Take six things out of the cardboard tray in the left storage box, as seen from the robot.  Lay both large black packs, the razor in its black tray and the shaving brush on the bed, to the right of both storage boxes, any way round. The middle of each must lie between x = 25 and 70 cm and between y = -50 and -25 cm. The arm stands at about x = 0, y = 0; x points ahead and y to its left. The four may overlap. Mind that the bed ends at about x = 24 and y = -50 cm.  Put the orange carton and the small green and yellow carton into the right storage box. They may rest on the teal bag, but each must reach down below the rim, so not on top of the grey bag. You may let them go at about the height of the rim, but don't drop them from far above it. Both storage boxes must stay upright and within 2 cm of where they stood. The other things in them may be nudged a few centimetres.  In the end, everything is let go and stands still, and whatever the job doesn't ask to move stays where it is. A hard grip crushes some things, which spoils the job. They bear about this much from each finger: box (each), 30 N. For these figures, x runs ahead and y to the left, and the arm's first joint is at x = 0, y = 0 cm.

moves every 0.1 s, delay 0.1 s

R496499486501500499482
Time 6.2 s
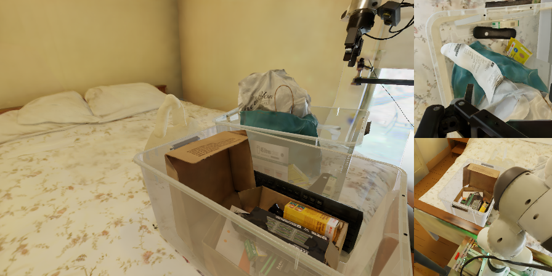C524 R629519445482596479431472433089e677457346

R491499472502499498481
R487498458504499498484
R491497465504500498494
R491497463506500497500
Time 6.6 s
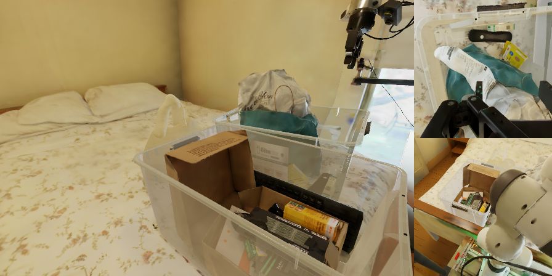C524 R626519438483596478432473432070e679457342

R490498462507500496500
R487500460507500496500
R482501457508500495500
R481501457508500495500
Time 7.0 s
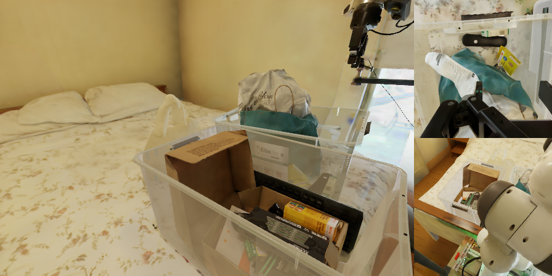C524 R621517427487597482432477430070e684458334

R481502459509500495500
R481502460509500495500
R480503461509500495500
R480503462508501495500
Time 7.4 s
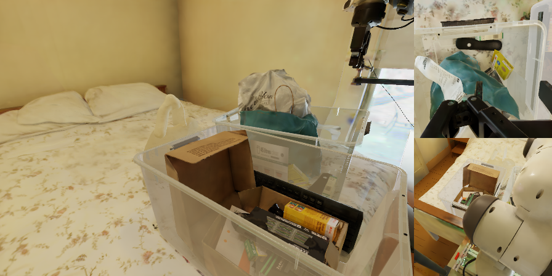C524 R614517414491599487432485428070e688459326

R478503463508501495500
R477504464508501495500
R476504465508500496500
R475504466507500496500
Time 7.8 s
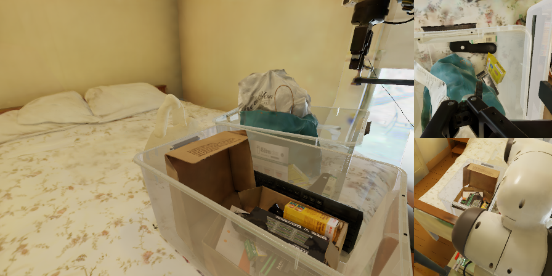C524 R606518402496600493432492427070e690461321

R473504466506500496500
R472504466506501496500
R479504477505501498500
R478504477504501498500
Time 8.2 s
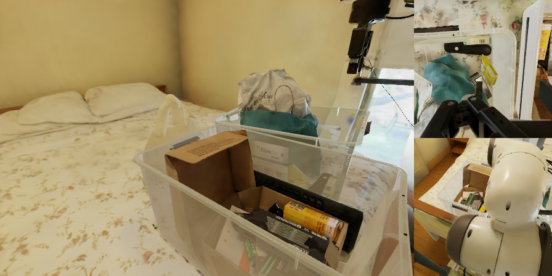C524 R598519391501600498433499426070e691462319

R475505475503501499500
R470505470503501498500
R474505475
R471506474
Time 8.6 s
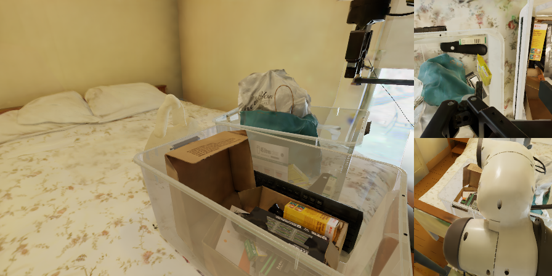C524 R592520383504600503433505426070e690462318

R467505473501501499500
R462505470
R467503475
R465504474500500499500
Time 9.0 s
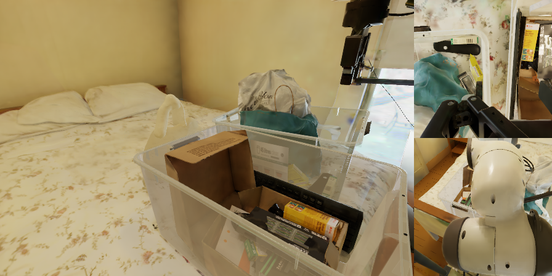C524 R584522375506600505433508426070e688461318

R463505473499500498500
R459507469
R465505474499501499500
R465508474499501499500
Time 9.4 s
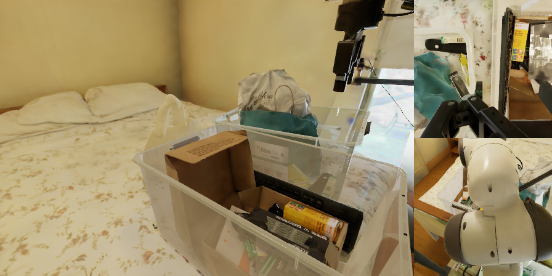C524 R576524367508599507434510426070e683460320

R464510473499501498500
R461512469500500498500
R466510475
R467514476500500498500
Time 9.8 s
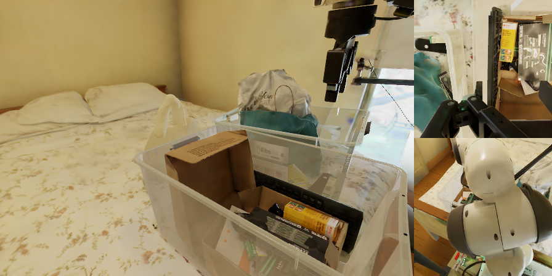C524 R568528359509599508434512425070e678459323

R467517477501500497500
R465521476502500496500
R470517481502500497500
R470521481502500497500
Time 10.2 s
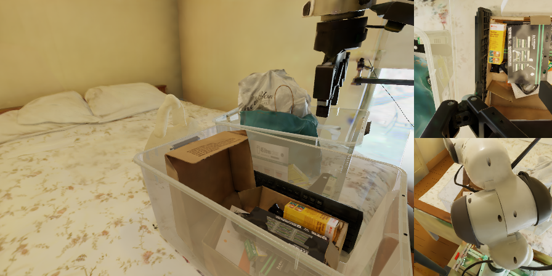C524 R561534351512599508435514425070e671458327

R470524482502500497500
R469529480503500496500
R473525483502500497500
R474528483502499497500
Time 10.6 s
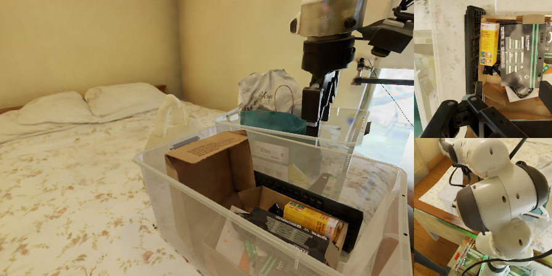C524 R554541345515598511436518425070e663457332

R475531485503499497500
R474536484504499497500
R477530485503499497500
R478533486504499498500
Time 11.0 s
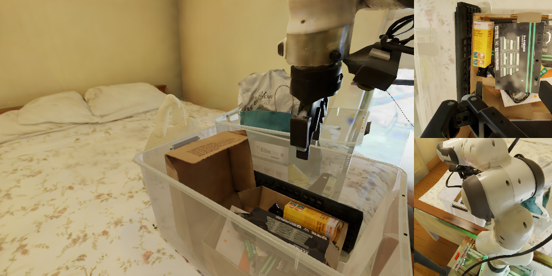C524 R550551341518597514438522425070e655458337

R478536488504499498500
R478538489505499498500
R481533490504499499500
R483530492504499499500
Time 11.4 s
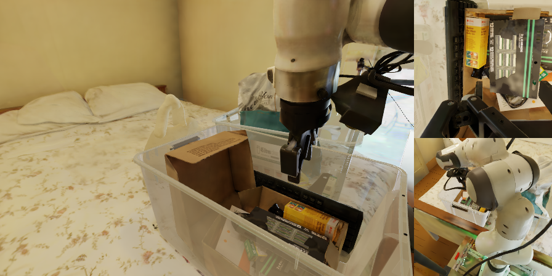C524 R546561338520596519440527425070e646461342

R484525495503499500500
R486521496503499500500
R487518497503500500500
R488515497
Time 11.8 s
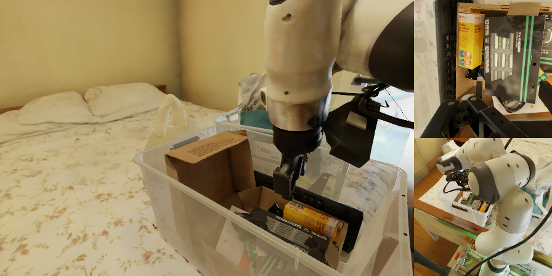C524 R543569336521595523441531425070e640463345

R488513498502500501500
R489511499502500501500
R490510499
R490510499503499501500
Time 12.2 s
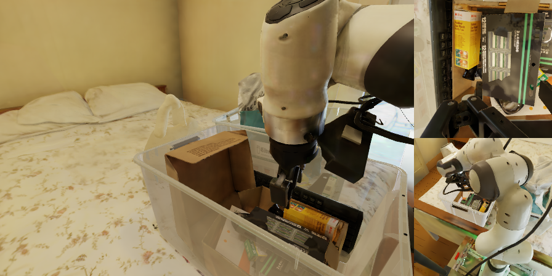C524 R542573336521595524441532426070e637464346

R490510499
R491508500
R492505500
R492503501
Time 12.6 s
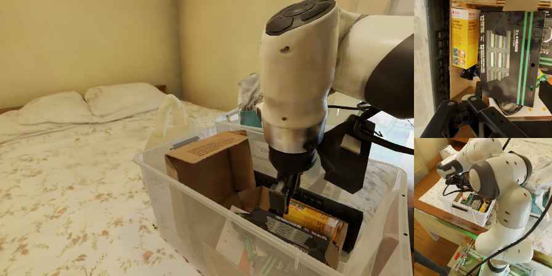C524 R542576335520594526442533426070e635465346

R492501502
R492501501
R494501500
R496501500
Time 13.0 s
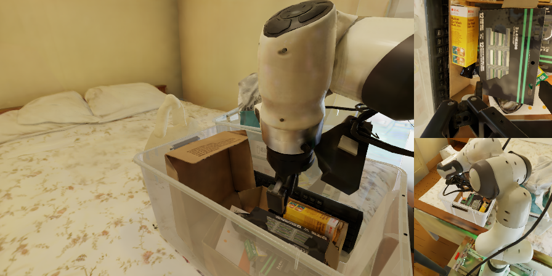C524 R541576336520594527442533426070e634466347

R498501500
hold
hold
hold
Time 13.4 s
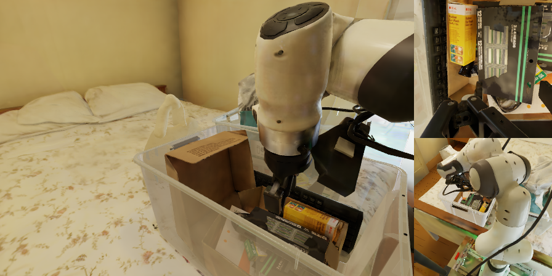C524 R540576335520594527442533426070e633466347

hold
R501514496500500498478
R501528492500501497478
R501541488499501495481
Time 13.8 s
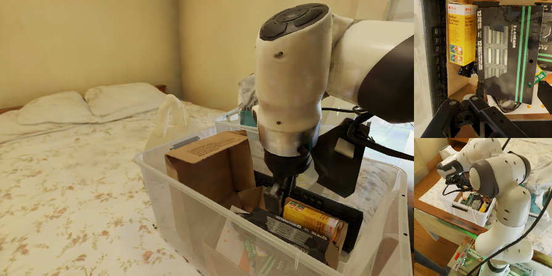C524 R540578335520594527442534426062e632467347

R499536490499501496491
R496538490499501496500
R494539489499501497500
R494542487499500497500
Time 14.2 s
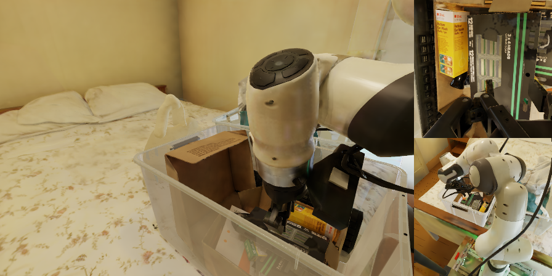C524 R540589332525593527443536427048e625471349

R495533489
R496531493500500499500
R496526496
R497522499
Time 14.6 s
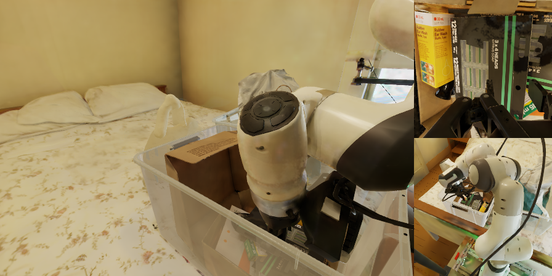C524 R540600330527592527444538426048e619477350

R498519500501500500500
R499516502
R499514502
R499512501
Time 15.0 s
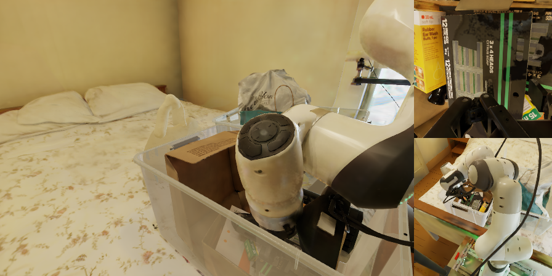C524 R540606330527592528444539427048e615480350

R499510502
R500508501500500502500
R500507503
R501506504
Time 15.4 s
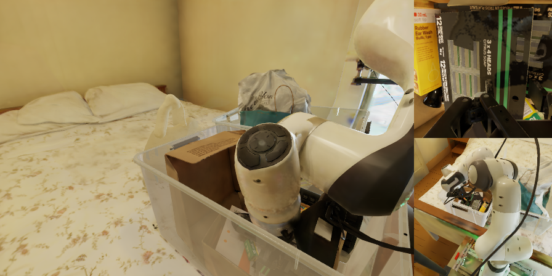C524 R540609331527592528444539427048e614481350

R502505504
R503503503
R503502501
R503501500
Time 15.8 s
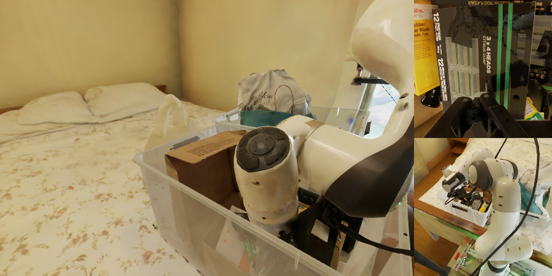C524 R539611332527592529443539427048e614482350

R503500500
R503500500
R503500501
R503499501
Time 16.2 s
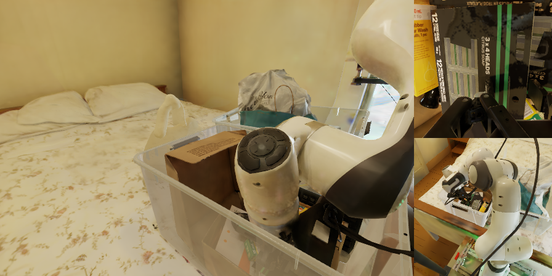C524 R539611331526592528443538427048e614482350

R503498502
R503498502
R503498502
R502498502
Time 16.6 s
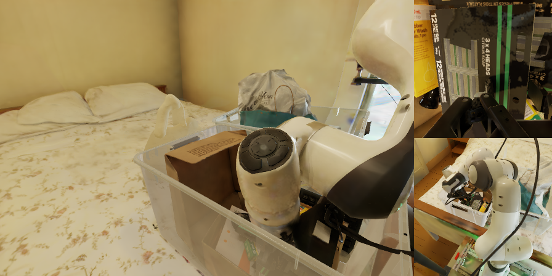C524 R540611331526592528443538427048e614481350

R501498501
R500498501
hold
hold
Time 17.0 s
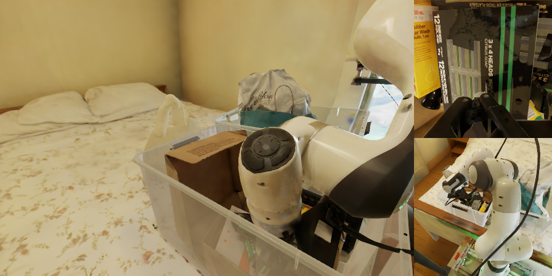C524 R540611332526592529443538427048e614481350

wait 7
R503500503501500500500
R507499507502500499500
R510499511504500497500
R511499514505500497500
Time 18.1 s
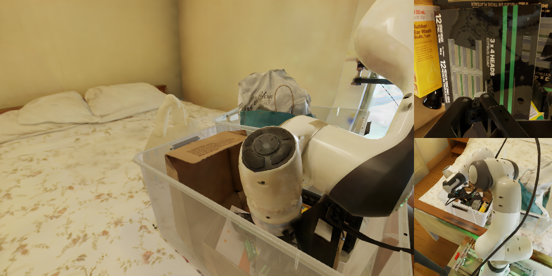C524 R541611332526592529443539427048e615481350

R511496515505500497500
R511493515505499497500
R510487515505499497500
R508482514505499498500
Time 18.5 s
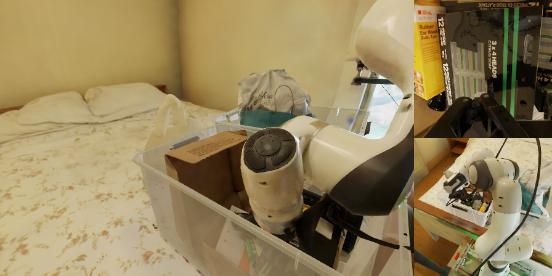C524 R543611334527591530444540428048e615480350

R504481510504499498460
R501482505504499498460
R503482504503499497460
R505482503502499496465
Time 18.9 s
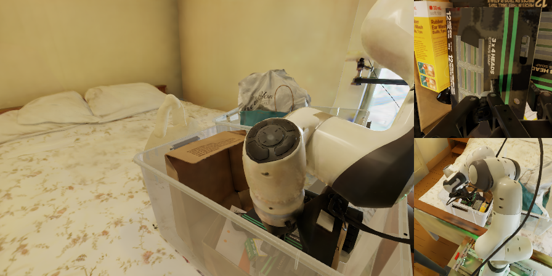C524 R542607336526591532443541429030e617478350

R507477504502499496475
R508474504501499496478
R512468507500499496482
R515462510500499497486
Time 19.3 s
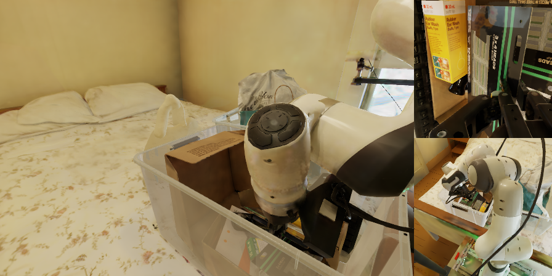C524 R542600338526590535443544430013e621475349

R518452515499499498489
R521443519499499498491
R519442515497498500495
R518444509495498501500
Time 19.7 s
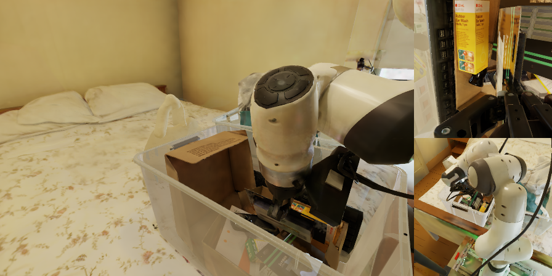C524 R545588343526590535443543430003e629469347

R516447503492499502500
R515449499491499502500
R512464499493499501497
R510478499496499500497
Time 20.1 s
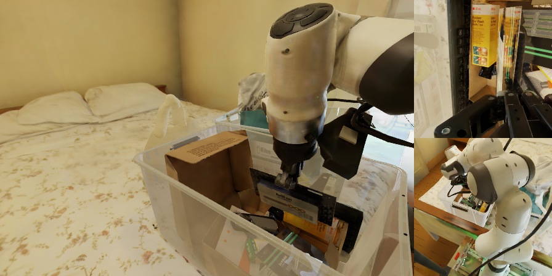C524 R547573345522593528441536428003e641463344

R509491498497499498497
R507498496498499497497
R505500497498499497497
R504499497498499498497
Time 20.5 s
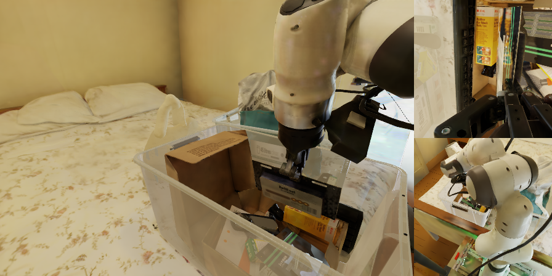C524 R549570345521594527441534427003e645461342

R503498497
R502498498
R502498499
R501498500
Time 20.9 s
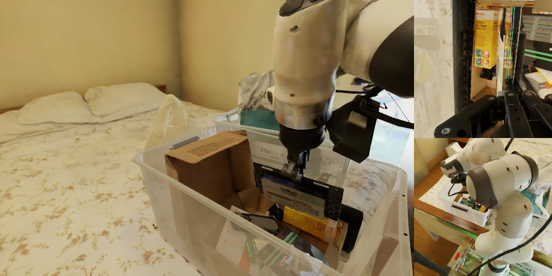C524 R549570344522594526442534426003e645461342

R500497500
R500497500
R499498500
R499498500
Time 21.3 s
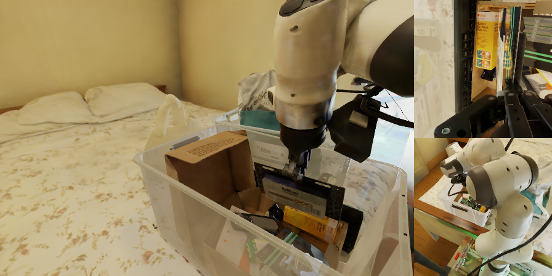C524 R550570344522594526442534426003e645461342

hold
hold
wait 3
R502477504501502502497
R504453508502504504497
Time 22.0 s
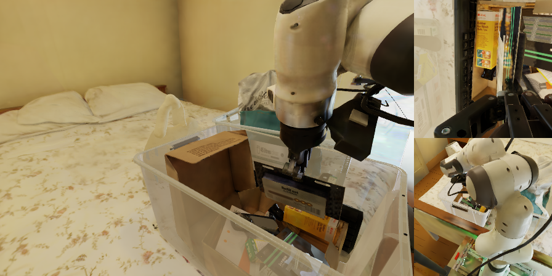C524 R550569344522594526442534426003e646461341

R508432513502506506497
R512421517502507506497
R518419521502509506497
R521423524502510505497
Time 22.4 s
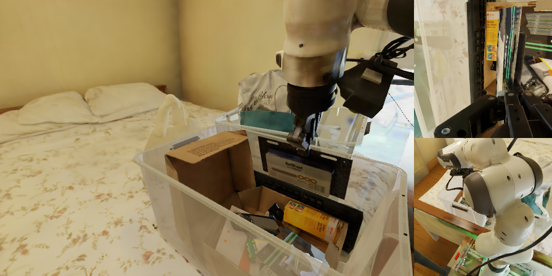C524 R551551347520595526436533430003e654459338

R525430529501510505497
R526435533501511504497
R528440538500512503497
R529444542500512502497
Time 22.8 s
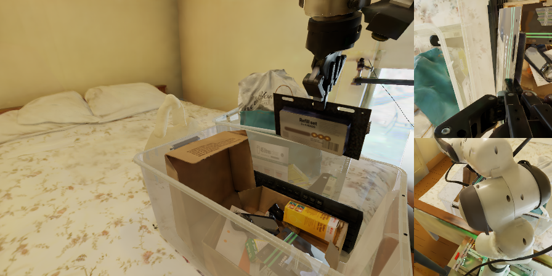C524 R559528355519595526428531438003e665457332

R529449547500513502497
R530453551500513502497
R527463549500512502497
R523472546500510501497
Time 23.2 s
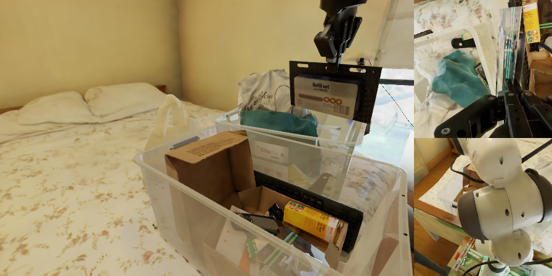C524 R570512368521595523420530448003e671457330

R520478543500509501497
R513485532500507500497
R514488535501507500497
R515489539501507500497
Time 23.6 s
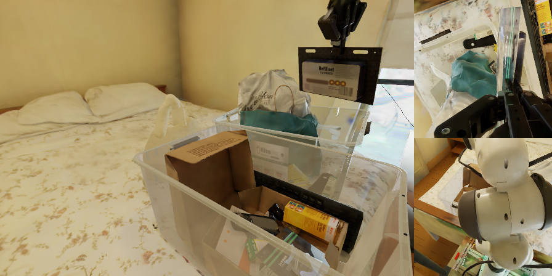C524 R576505378522595520416529454003e673457330

R519488545502508499497
R516490540502507499497
R516491543503507499497
R517493546504507499497
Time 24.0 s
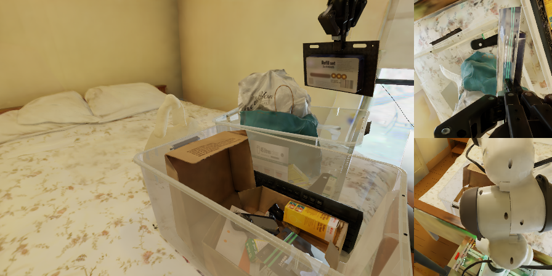C524 R582502387523596517413529460003e673457331

R519493551504507498497
R516495544503506498497
R516496545503506498497
R515497547503506498497
